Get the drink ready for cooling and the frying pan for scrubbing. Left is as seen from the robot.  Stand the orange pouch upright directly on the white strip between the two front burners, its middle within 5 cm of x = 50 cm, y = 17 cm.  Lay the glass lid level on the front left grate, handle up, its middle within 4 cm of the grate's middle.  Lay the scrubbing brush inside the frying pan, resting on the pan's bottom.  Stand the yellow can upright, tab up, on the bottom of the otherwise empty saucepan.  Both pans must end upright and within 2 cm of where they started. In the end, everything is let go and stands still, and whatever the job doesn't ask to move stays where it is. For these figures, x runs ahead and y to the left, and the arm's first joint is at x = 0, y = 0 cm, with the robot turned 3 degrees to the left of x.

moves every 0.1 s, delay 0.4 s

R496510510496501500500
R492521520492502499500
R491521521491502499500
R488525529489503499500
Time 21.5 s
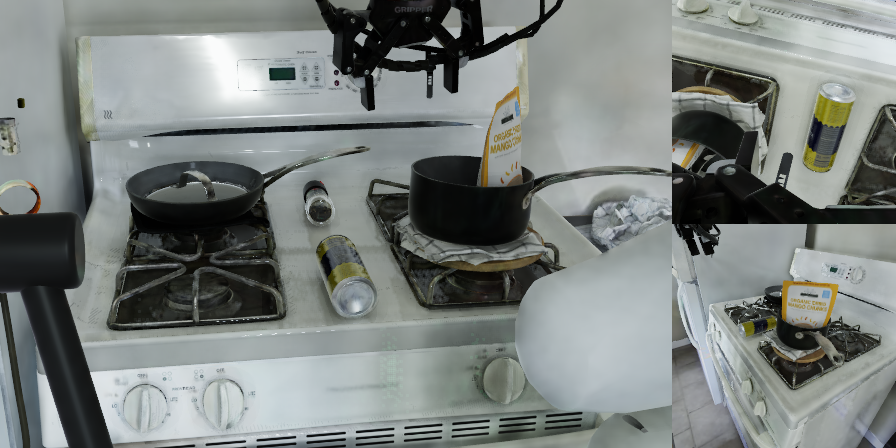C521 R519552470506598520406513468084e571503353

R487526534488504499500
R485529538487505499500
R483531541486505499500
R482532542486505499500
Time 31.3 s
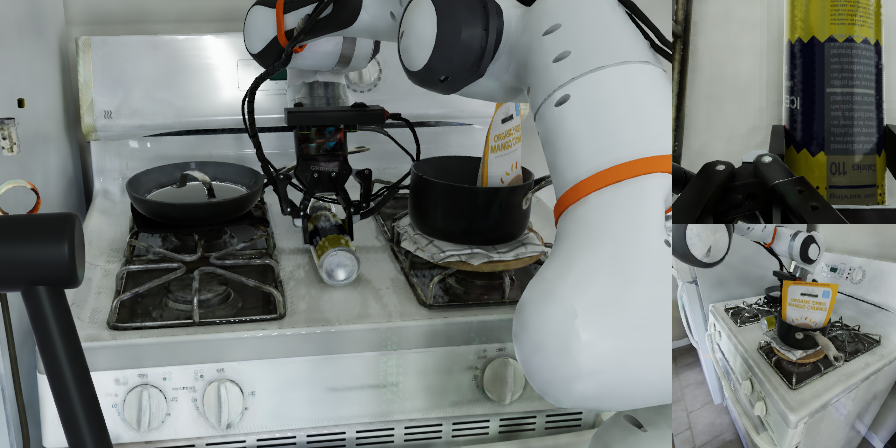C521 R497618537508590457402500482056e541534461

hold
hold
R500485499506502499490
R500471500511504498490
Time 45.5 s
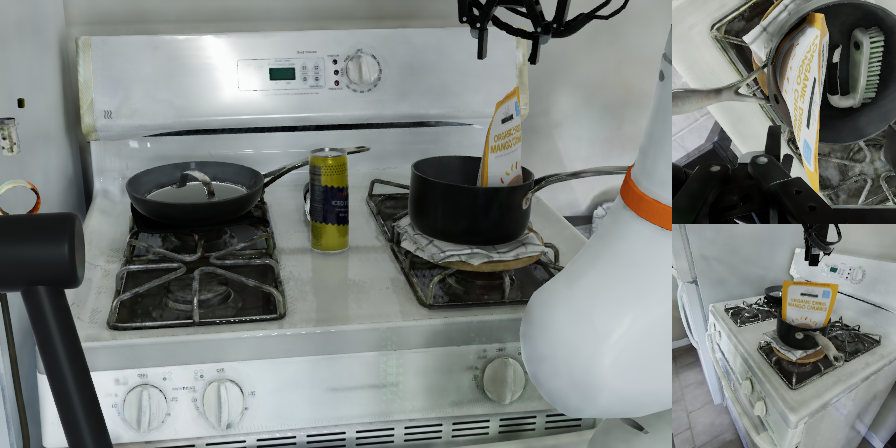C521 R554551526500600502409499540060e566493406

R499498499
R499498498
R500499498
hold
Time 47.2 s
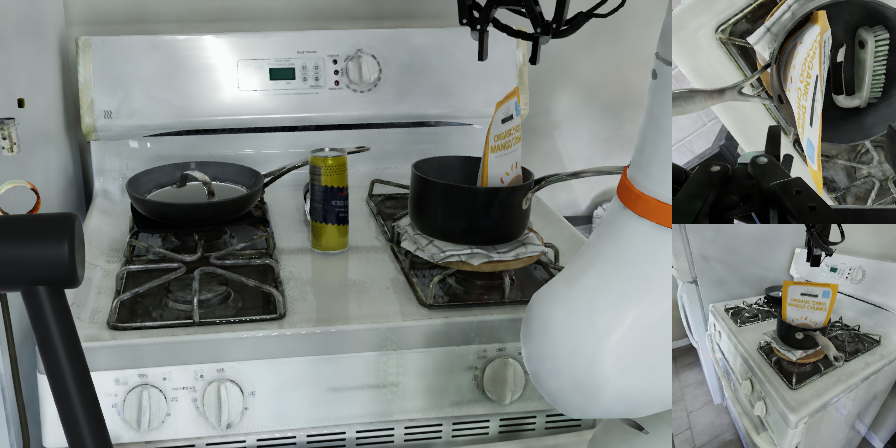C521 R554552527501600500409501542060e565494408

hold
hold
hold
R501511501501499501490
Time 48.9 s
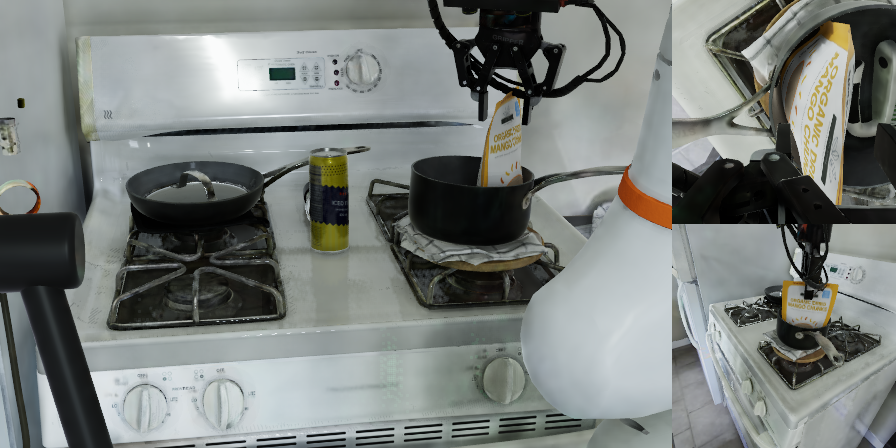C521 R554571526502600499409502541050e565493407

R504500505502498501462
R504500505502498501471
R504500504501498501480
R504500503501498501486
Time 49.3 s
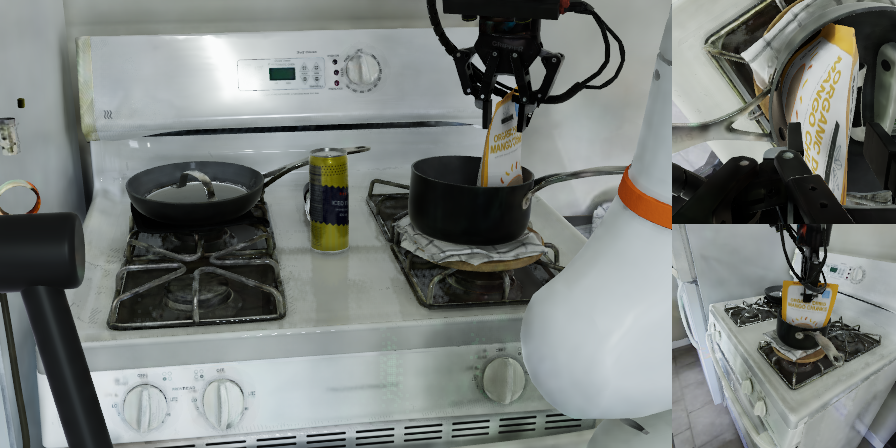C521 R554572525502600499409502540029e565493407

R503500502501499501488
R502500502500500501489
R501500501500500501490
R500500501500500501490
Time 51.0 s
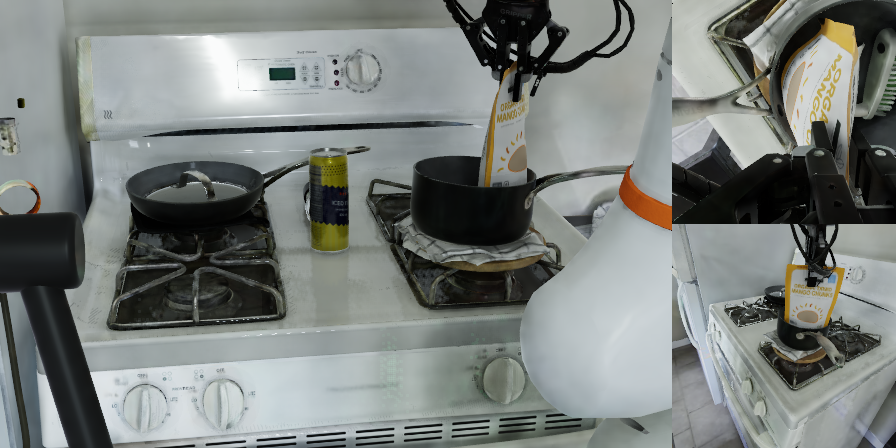C521 R555556527500600502408499538010e566493406

R465489489497489498490
R465494488497488498490
R464497488497487498490
R458497485497485499490
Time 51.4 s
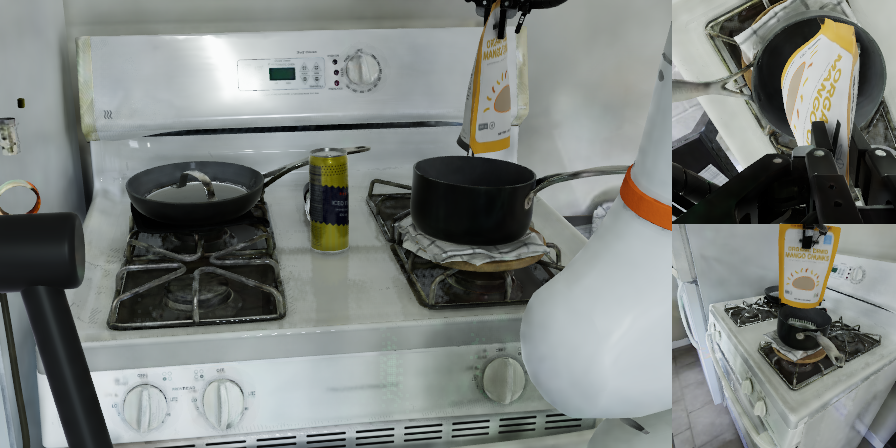C521 R543541523499600503403499526010e565493405

R466497487498488499490
R464500486498488499490
R463502485498487498490
R457504483498485498490
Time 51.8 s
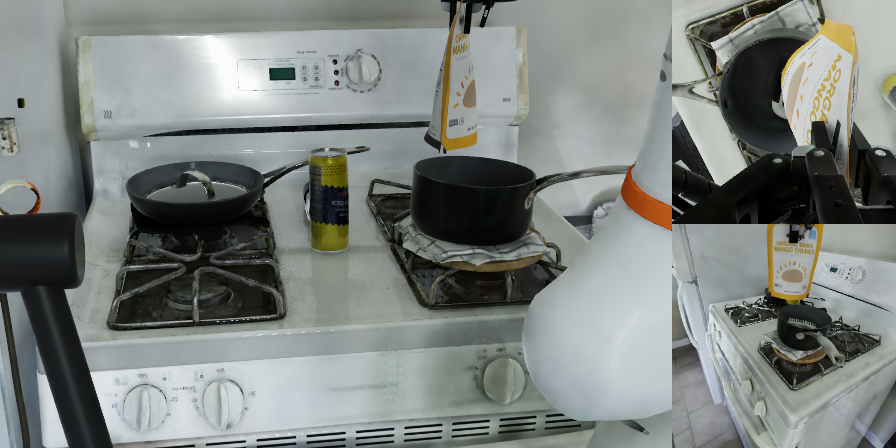C521 R534540521500600502401499514010e563493405

R466505486498488499490
R466512487498489499490
R467519488498488499490
R463525489498487499490
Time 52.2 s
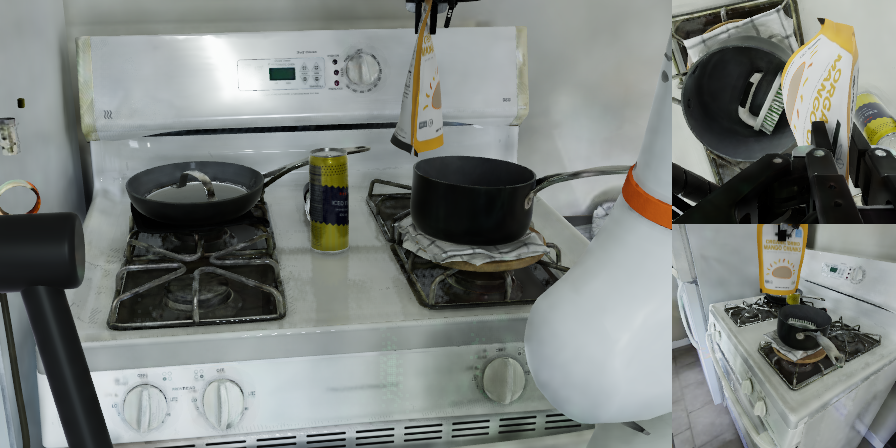C521 R522540517500600502400500499010e562493405

R470521492499490499490
R473528494499492499490
R477534496500493499490
R478541496500493499490
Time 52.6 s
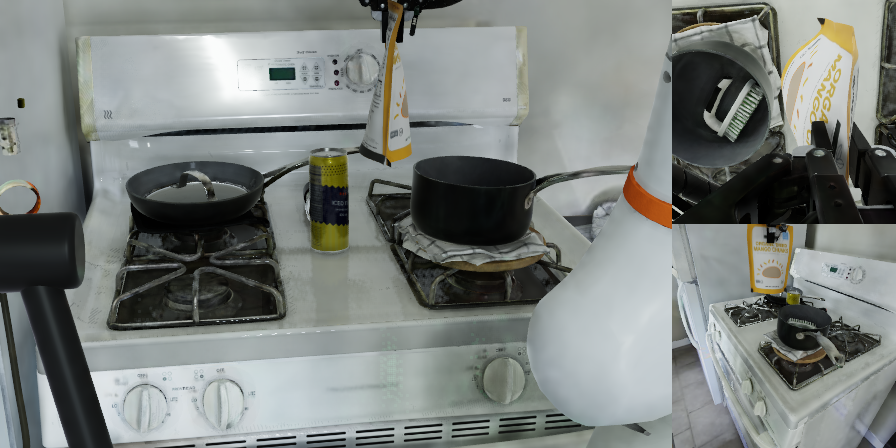C521 R514543514500600501401500489010e561493405

R483533496499495499490
R487536496499496499490
R491539498
R492545499
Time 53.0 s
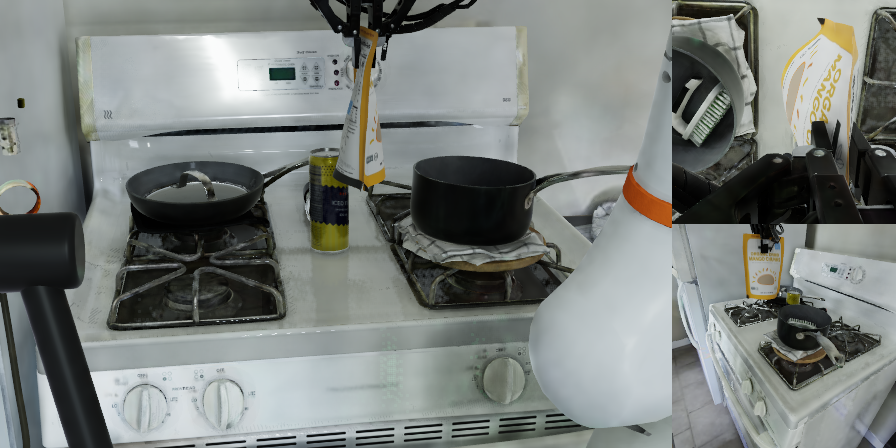C521 R506552513500600501402500481010e560493405

R493536499
R494538499
R494539500
R495536500
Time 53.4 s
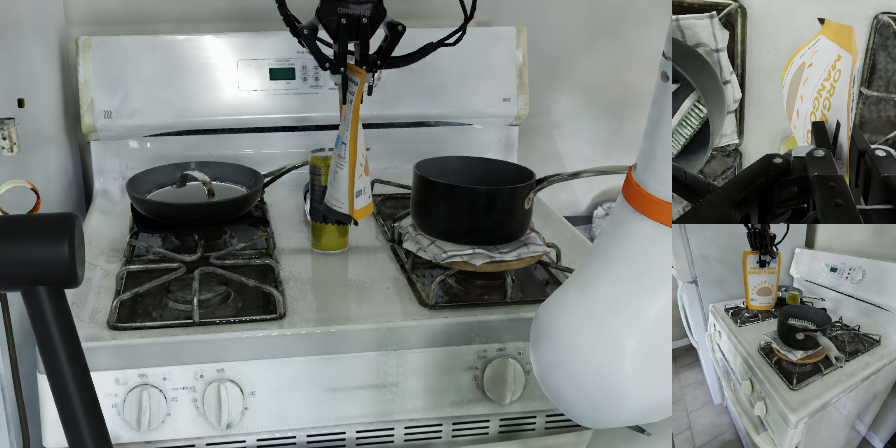C521 R504563512501600501402501478010e559493405

R495535500
R496533500
R496527500
R496522500
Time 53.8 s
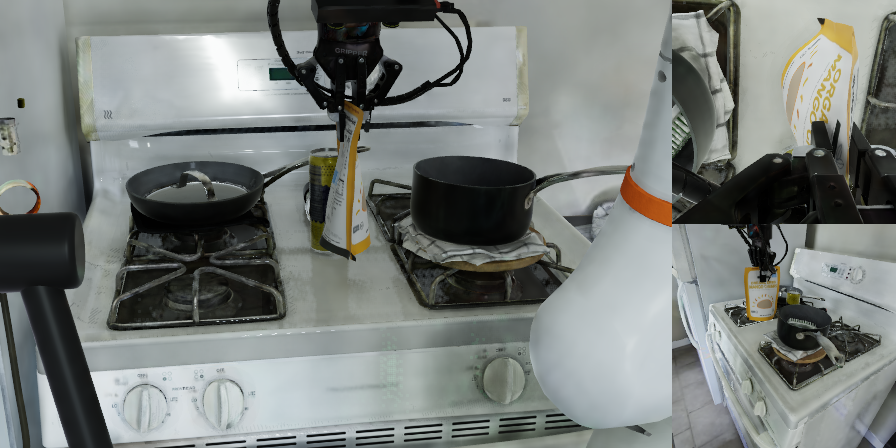C521 R503575513501600501403501478010e558493406

R497515500
R497510500
R497505500
R497503501
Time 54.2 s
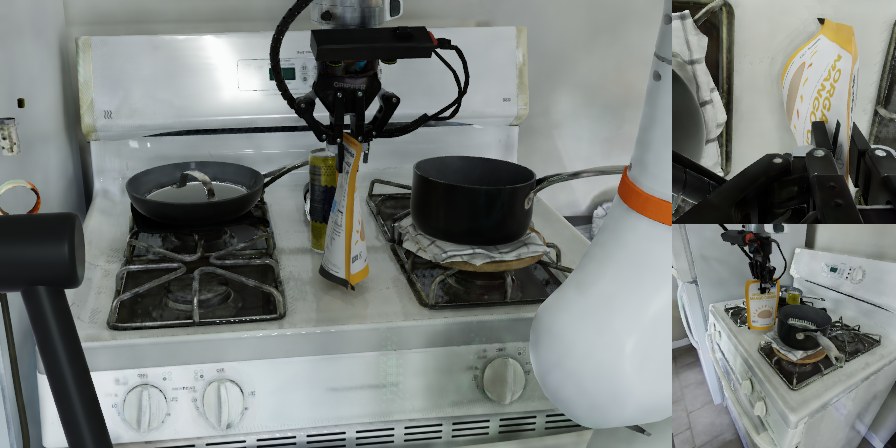C521 R503583513501600500403501478010e558494408

R497502501500499500530
R497501501500499500530
R497501500500499500528
R497502500500499500520
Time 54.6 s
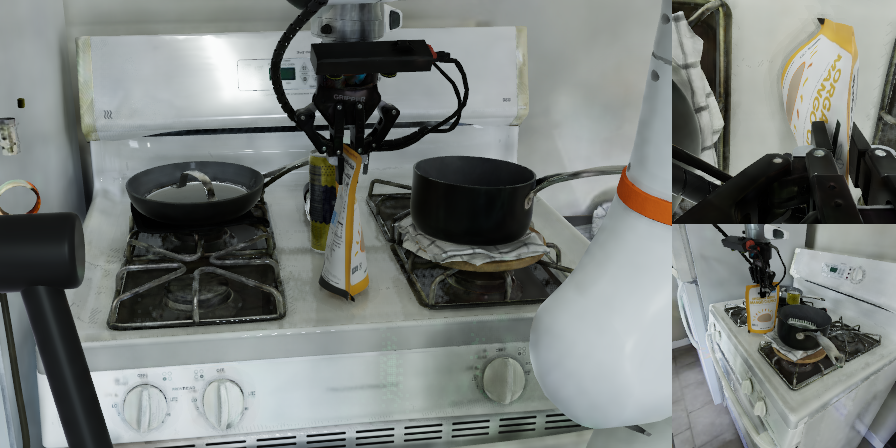C521 R503586512501600500403501477010e557494408

R497502500499500500512
R497502500
R497502500
R498501500
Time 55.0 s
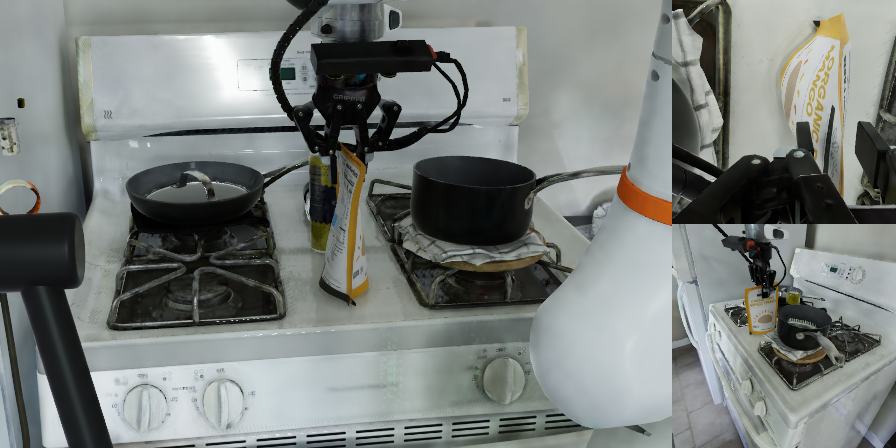C521 R503585513501600501403501477036e557494408

hold
R499499500
R499498501
R499498501
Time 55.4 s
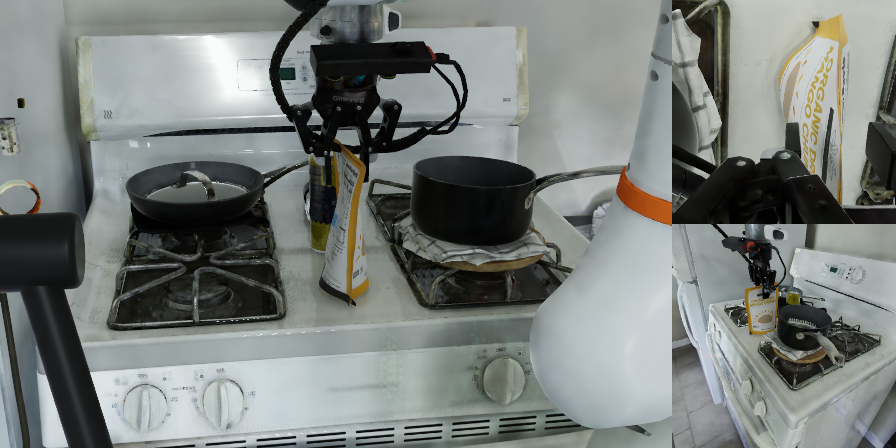C521 R502586512501600500403501477040e557494408

R499498501
R499486500500500500522
R500474500500500500522
R501463499500500499519
R502456497500500499511
R503460496
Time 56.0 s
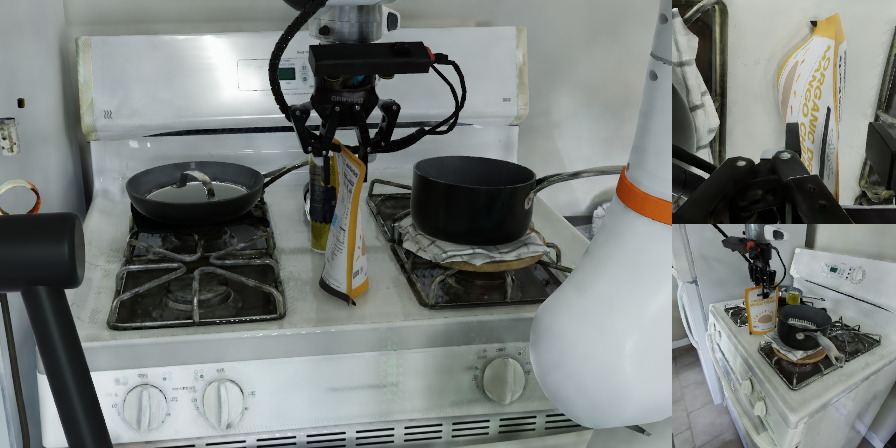C521 R502586513500600501403500477043e557494408

R504466495
R504478494
R505488494
R505495494
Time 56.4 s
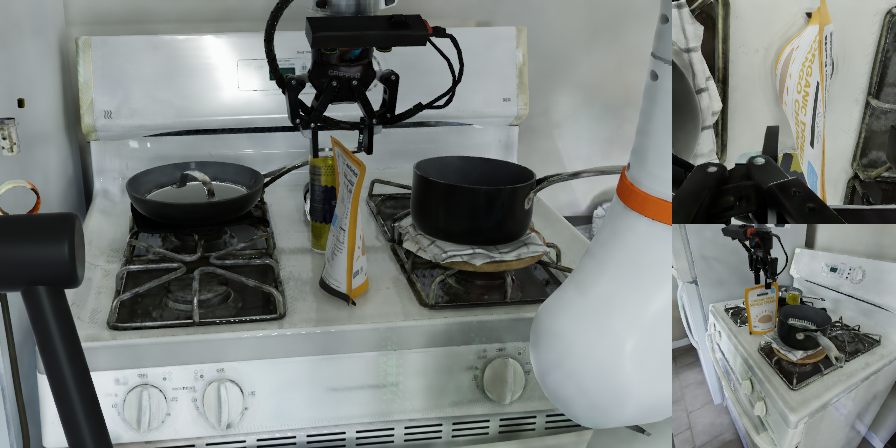C521 R501575514500600501403500477062e557494408

R505498495
R505498495
R505498495
R505498496
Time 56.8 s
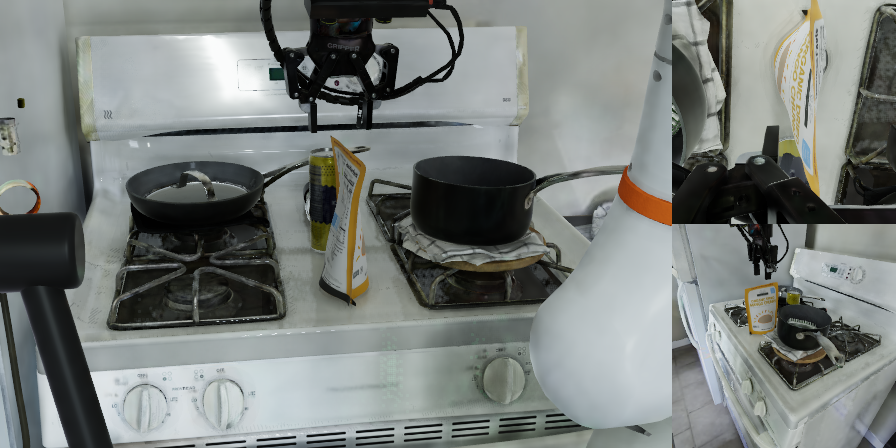C521 R501570514500600501403500477062e558494407

R504498497
R503498498
R503499499
R503500499
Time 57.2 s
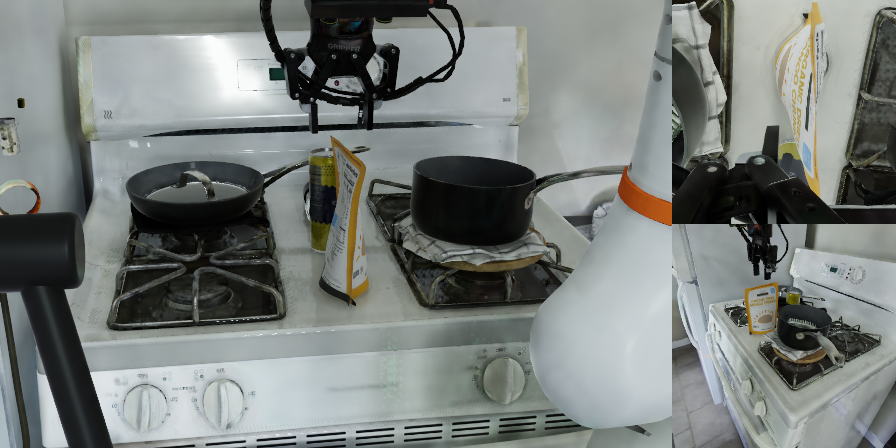C521 R501570513500600500403500477062e558494407

R502501500
R502502500
R502502500
R502502500
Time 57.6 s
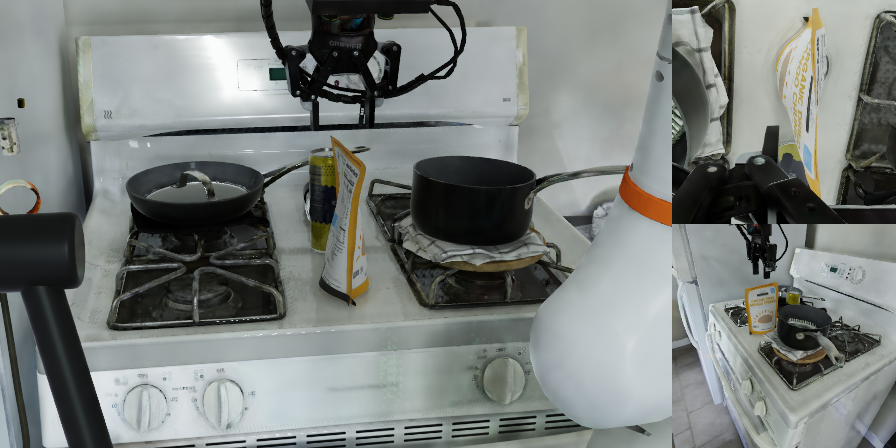C521 R501569513500600500403500477062e558493407

hold
hold
hold
hold
hold
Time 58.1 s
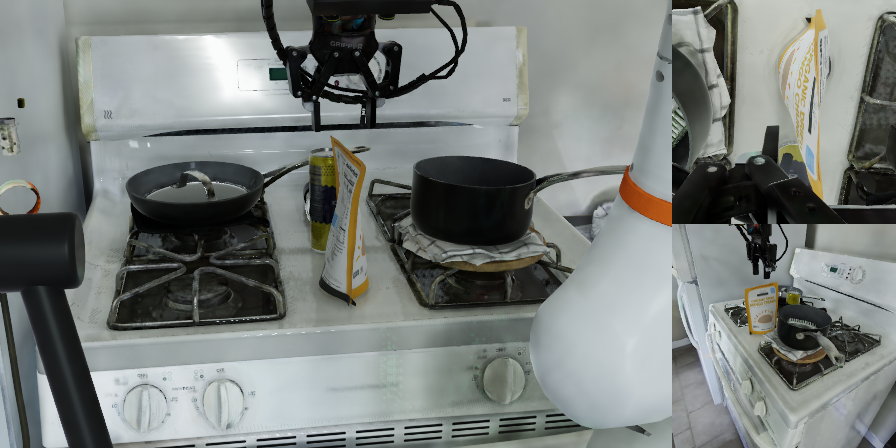C521 R502570513501600500403501476062e558493407

R488501510501497501500
R477502521503493502500
R472502525503492503500
R465503533504490503500
R461505539503488503500
R457505543504487503500
R463505538502489503500
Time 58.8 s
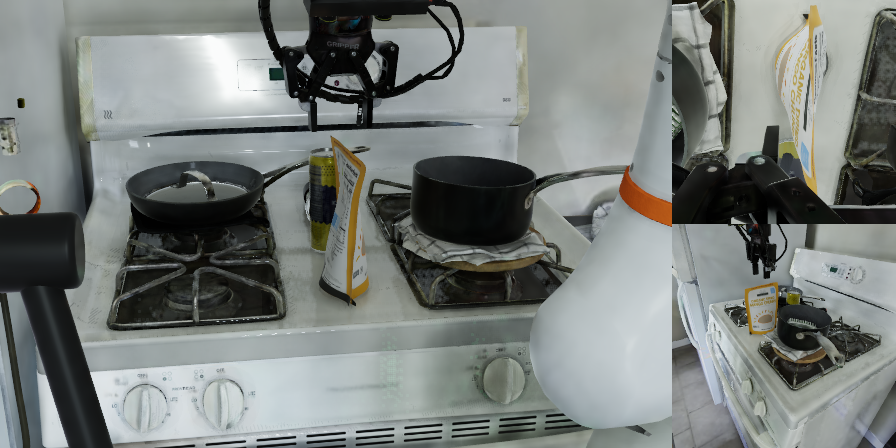C521 R498570515500600503404501473062e556494408

R461507538502489503500
R459508539503488503500
R454509541503487504500
R460509535502489504500
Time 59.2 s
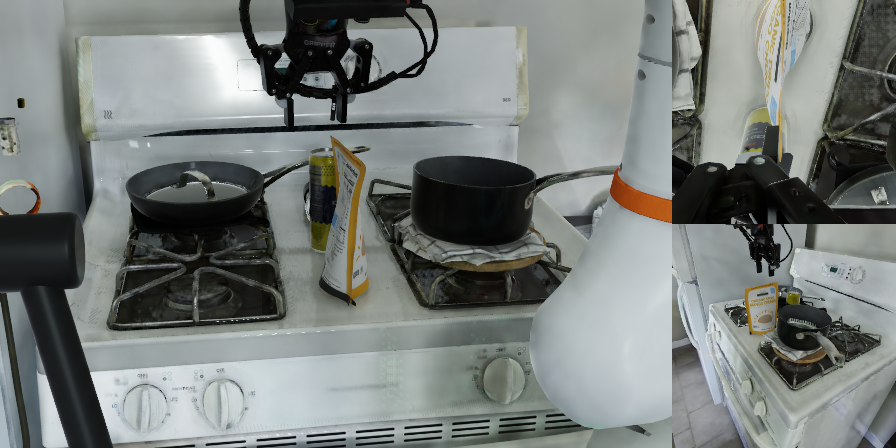C521 R491570522498600507406501466062e553496413

R459511535502489504500
R458514537503488504500
R454515539503487505500
R460514533502489504500
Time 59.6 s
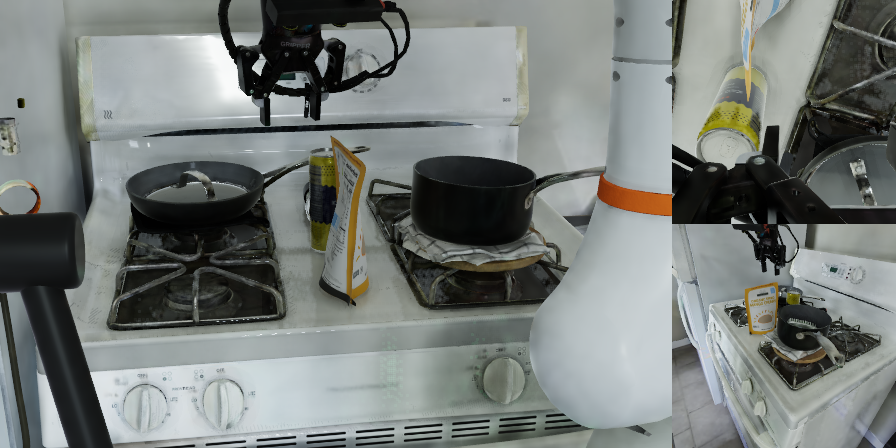C521 R482572531496599511410501457062e548499420

R459517534502489504500
R458520535503488504500
R455522537503487505500
R462520532502489504500
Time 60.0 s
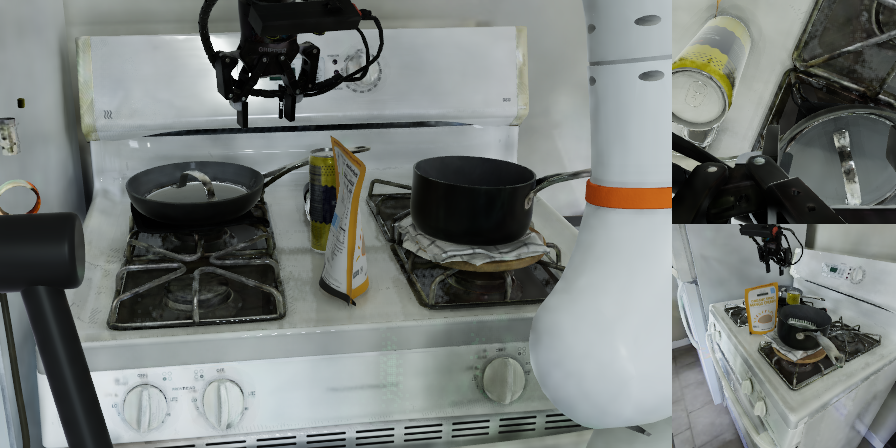C521 R473575539493599514414501449062e543503427

R462523532502489504500
R461525533502488504500
R458528535503488505500
R464525530502490505500
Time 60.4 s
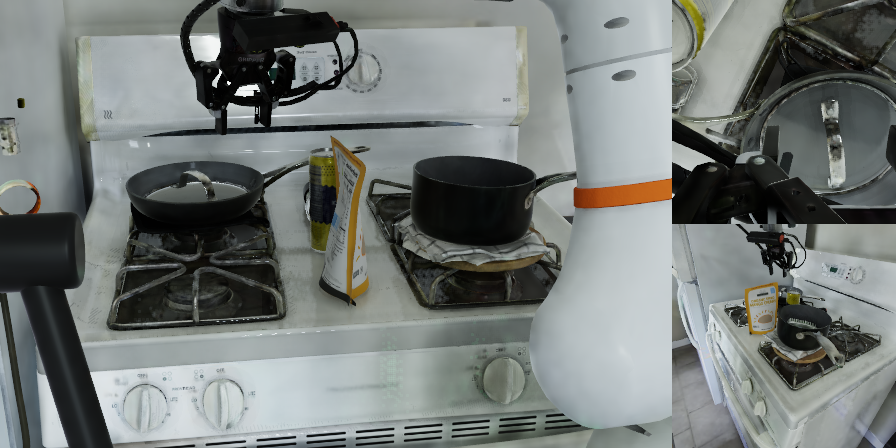C521 R465579546489598517419502441062e538508434

R468530528501491504500
R472531525501492504500
R474531523501493504500
R477528519500494503500
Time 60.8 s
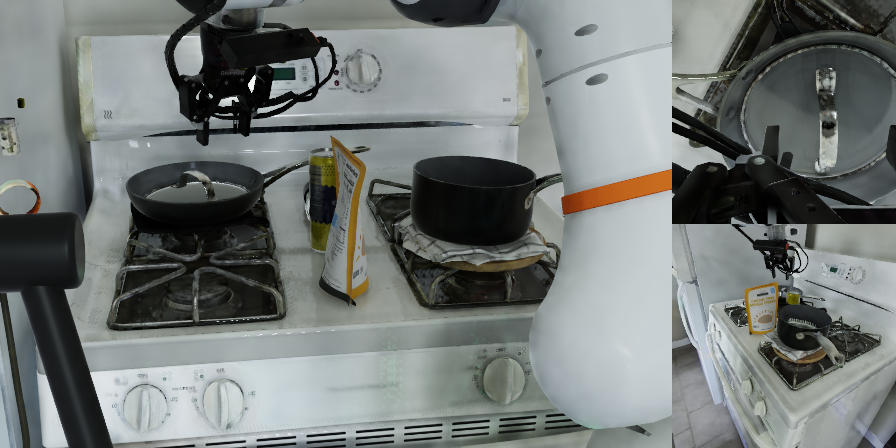C521 R457585553486597520424502435062e534515441

R481525516500495503500
R484522514500496503500
R486520512500496503500
R487518510499497503500
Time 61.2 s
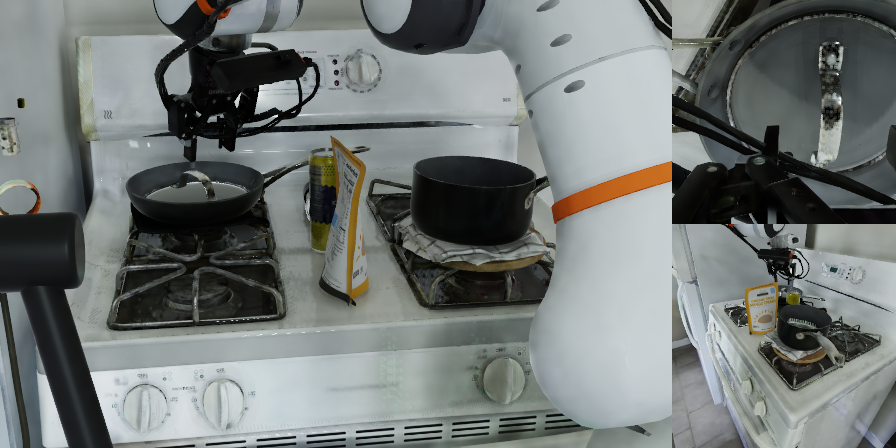C521 R452593558484597520427503431062e530521445

R488517508499497502500
R489516508499497502500
R489516508499497502500
R489517508500497502500
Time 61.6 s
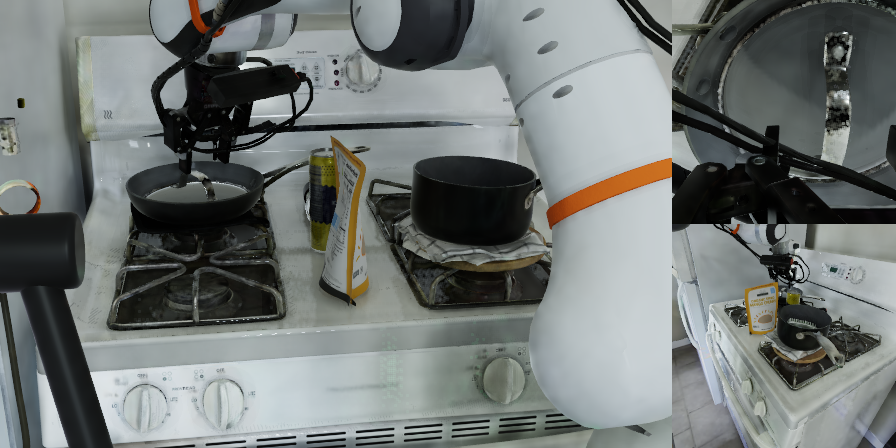C521 R450597560483596521428503431062e529524448

R490515507500497502500
R490513506500497502500
R491510505499497502500
R492509505499497502500
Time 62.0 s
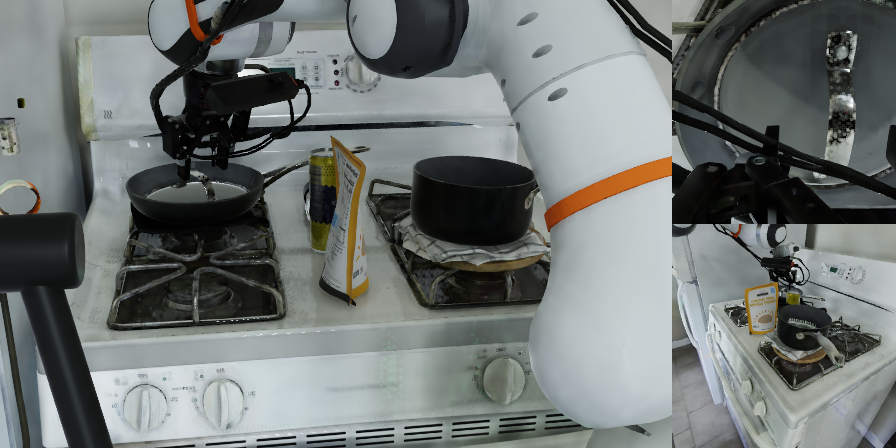C521 R449600561483596521428502431062e528526449

R492508505499497502500
R492508504499497502500
R493508504499497502500
R496506503
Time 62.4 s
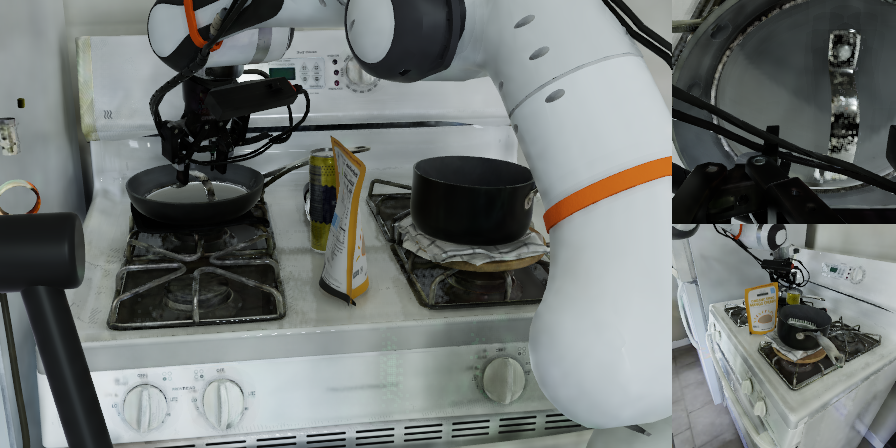C521 R449601561483596521428502431062e528527450

R498503502
hold
R500498500
R500498499
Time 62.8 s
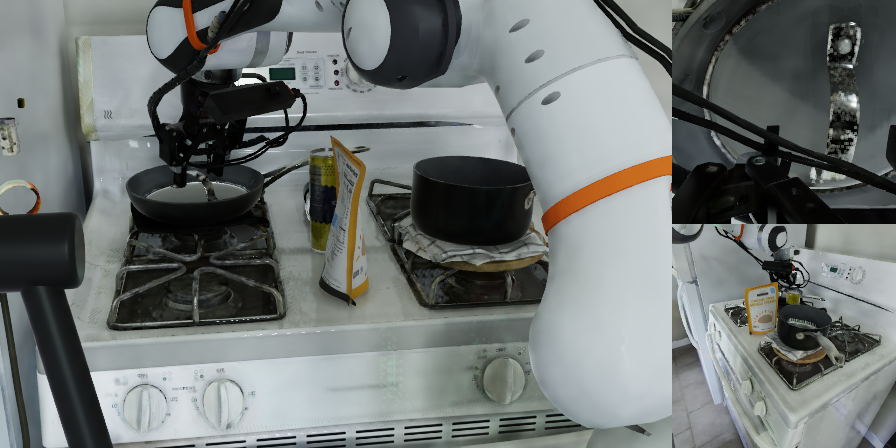C521 R447603562481596520430501429062e527529451

R501499498
R501500498
R501500498
R501500498
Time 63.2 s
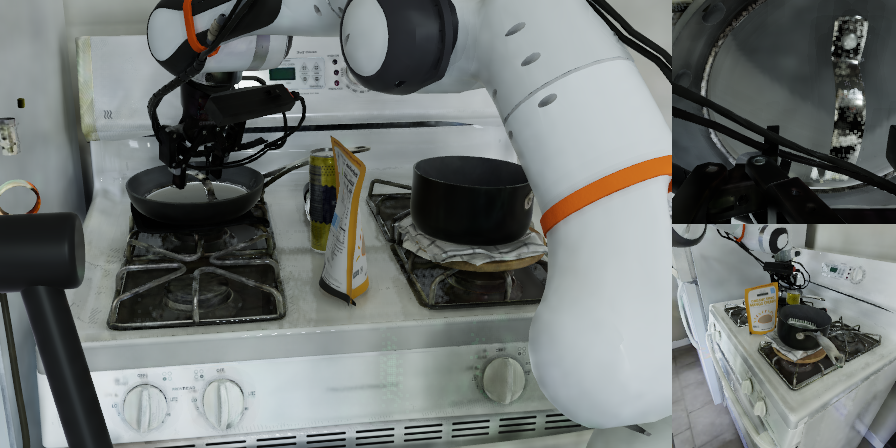C521 R446603563480596520430500428062e527530451

R501500498
R501500498
R501500498
R501500498
R501500498
R501500498
R501500498
R501500498
R501500498
R501500498
R501500498500501499460
R501499498500501499460
R501499498500501499460
R501499499500501499460
R502499499500501500460
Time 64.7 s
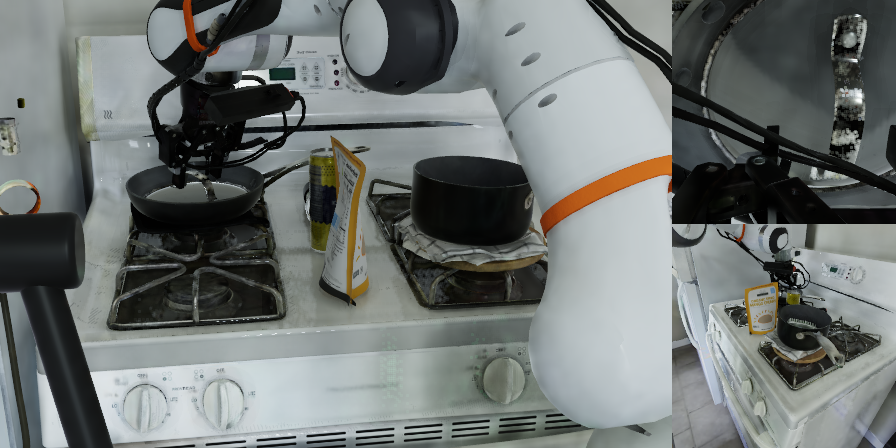C521 R446603563480596519430500428059e527530451

R502499500500501500467
R502499500500501500476
R502499501501501500484
R502499501501500500484
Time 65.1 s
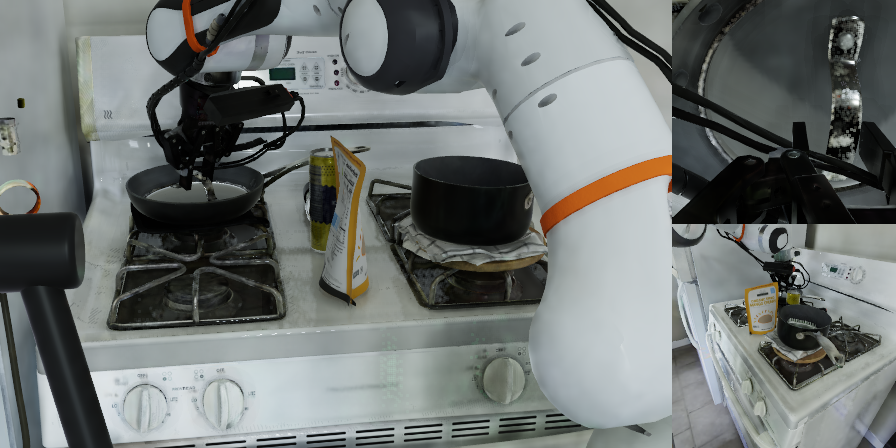C521 R446603563480596519430500428024e527530451

R502499501501500500484
R501499501
R501499502
R501500502
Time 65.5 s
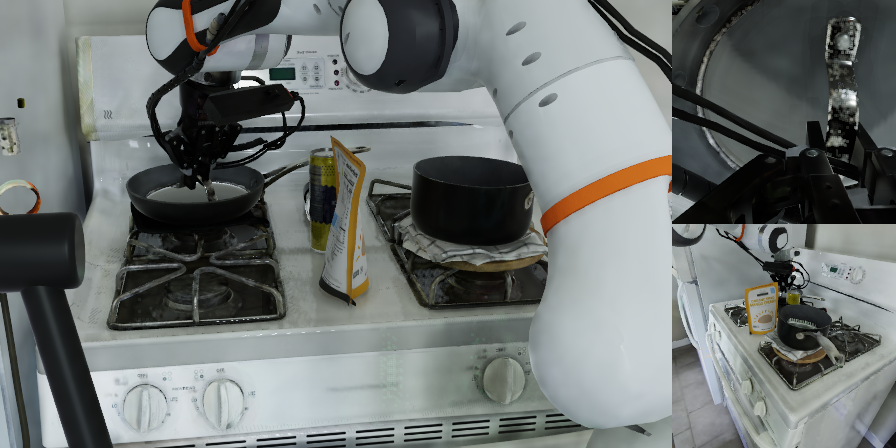C521 R446603562481596519430500429016e527529451

R501500502
R501487501
R501474500
R501453497
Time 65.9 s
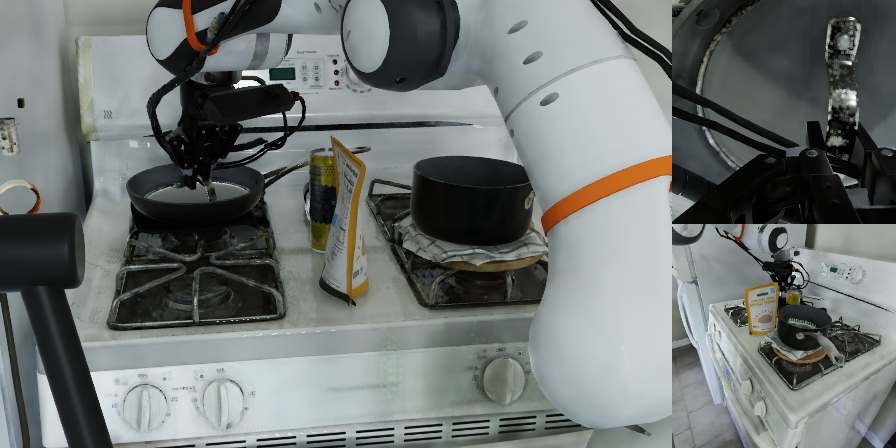C521 R447603562481596519430500429016e527529451

R501435492
R503439480
R504450469
R504467461
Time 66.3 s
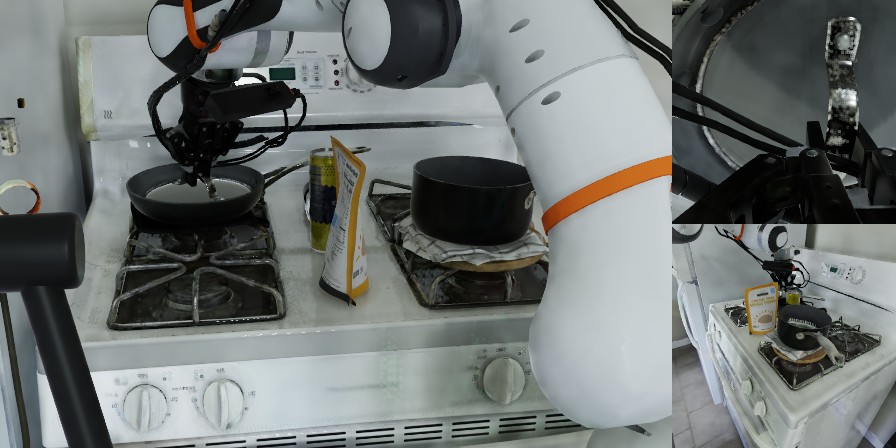C521 R447600562480596520430500429016e528527449

R506484452
R508493448
R509497447
R509497446
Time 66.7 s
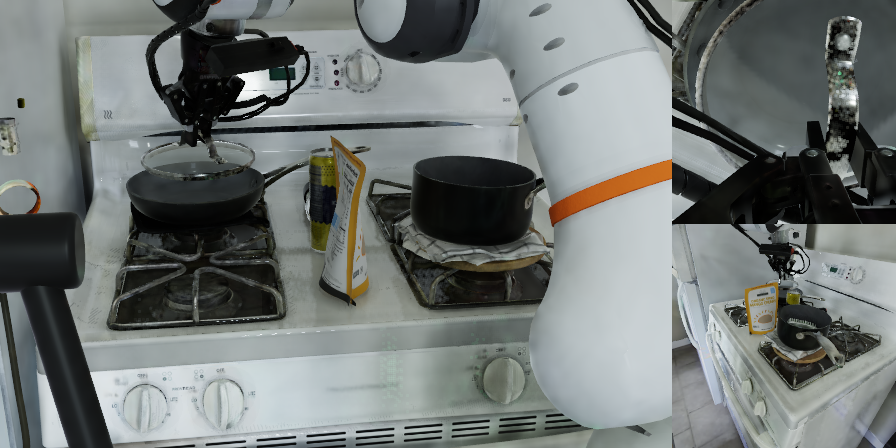C521 R449583556480596521430501429016e531519444

R509495445
R509494446
R509493446
R508493447
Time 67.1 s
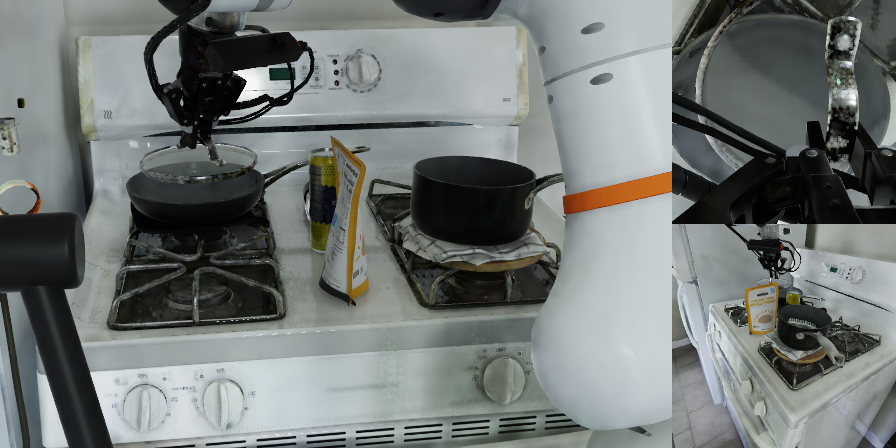C521 R452583541481596518430500429016e536508433

R508493449
R504506459
R501518468
R498526478
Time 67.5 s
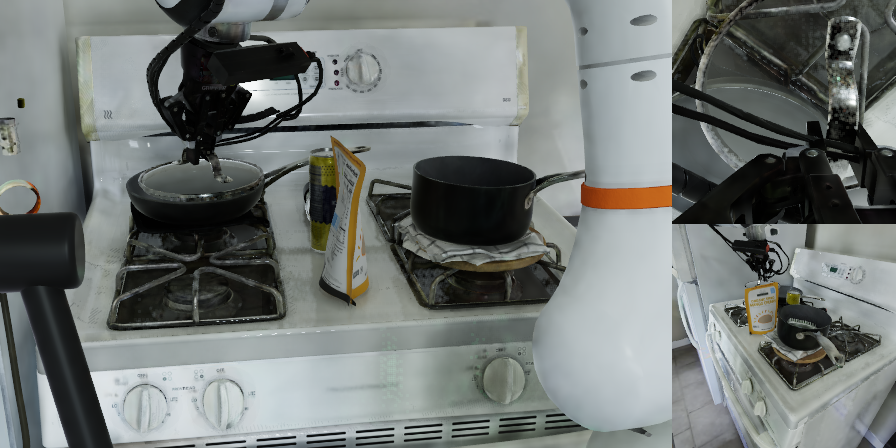C521 R455584527481597518430499429016e541502424

R494533490
R490535500
R488524505
R484520509
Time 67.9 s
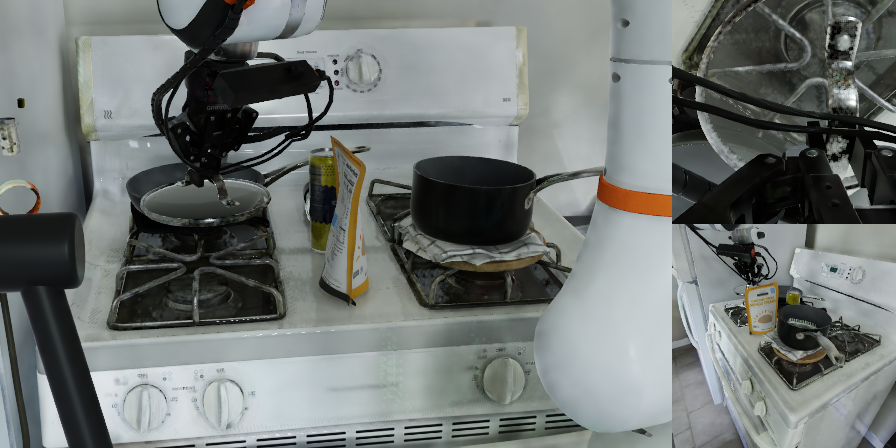C521 R458590514482597518430500429016e546498417

R482517512
R481513513
R481510513
R482505512
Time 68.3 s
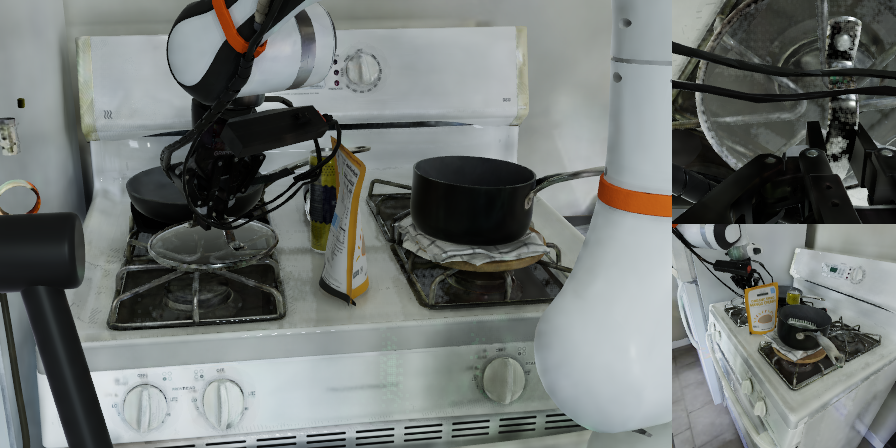C521 R460602511482597518429500429016e545498417

R482502512
R483501511
R483501511
R483501510501499501520
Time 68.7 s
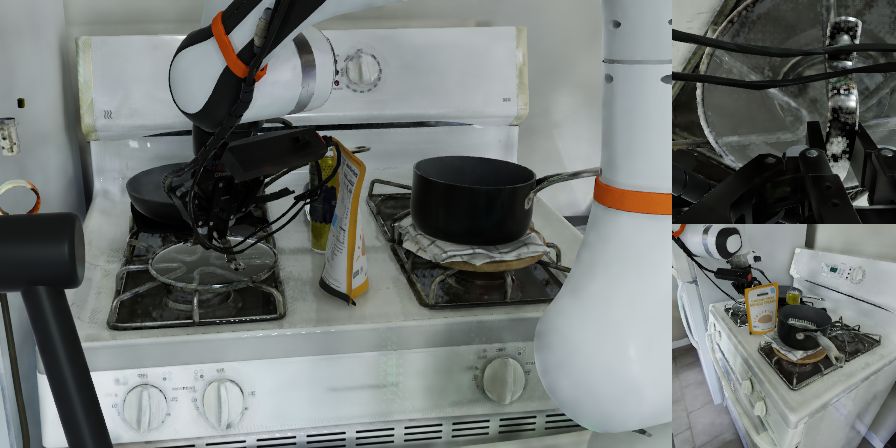C521 R459606512482597519429500429016e544499419

R483501510501499501520
R483501510501499501520
R485501510501499500512
R488499509
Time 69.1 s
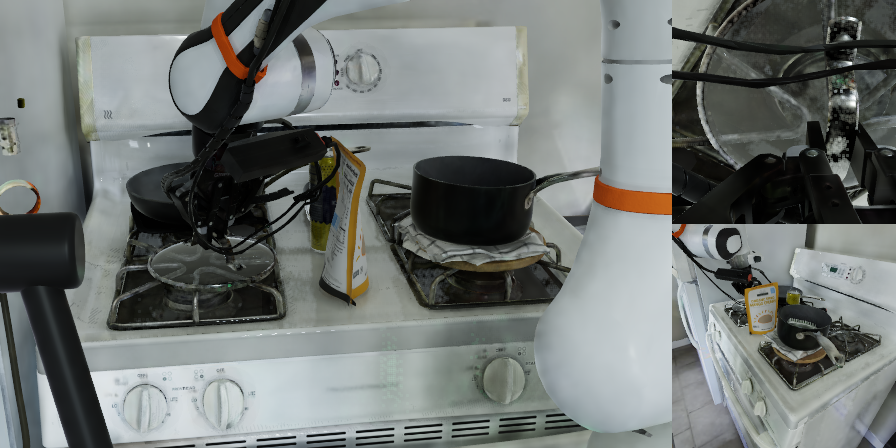C521 R459606512481596519430500429020e544499419

R492498507
R497498504
R501498501
R503498499
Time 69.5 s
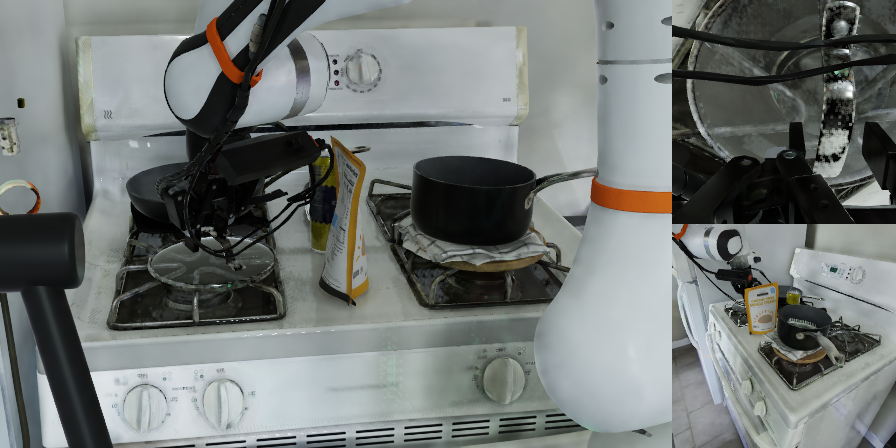C521 R455607514481596520430501428036e542500421

R504499498
R504499497
R504499497
R503486497
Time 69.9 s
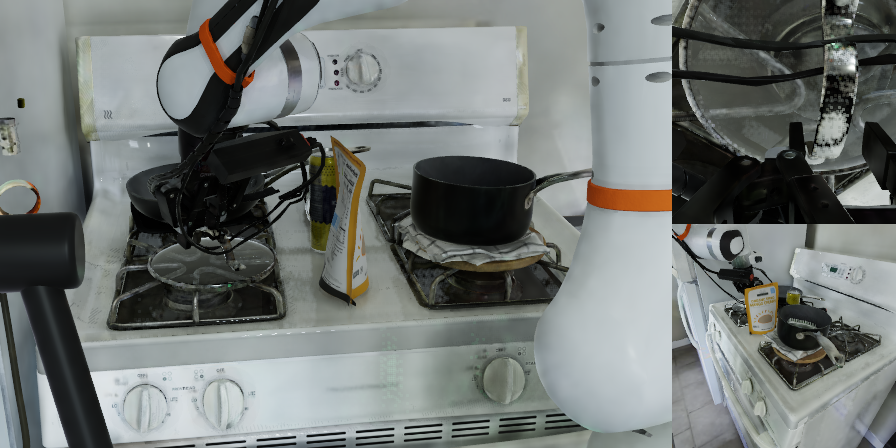C521 R454607515480596520430501428036e541501422

R502473498
R502461498
R502453498
R502458497
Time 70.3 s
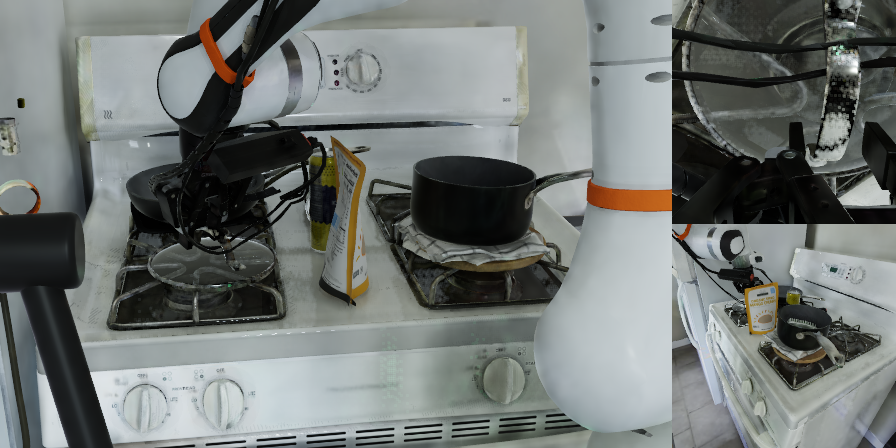C521 R454607515481596520430501428036e542500421

R502466496
R501480496
R501491496
R500498496
